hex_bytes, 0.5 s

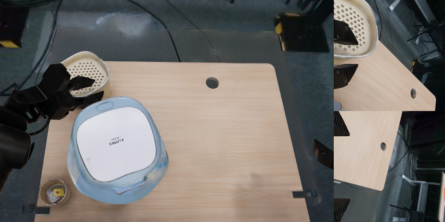R 455 643 244, -30 59 75, 93 -1 38, 108. L -164 727 394, 47 65 60, 64 21 -74, 37. Camera 855, 6 91 41, 100 -7 0

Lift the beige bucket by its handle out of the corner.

8008008008008008000007FC801813800800800FFF
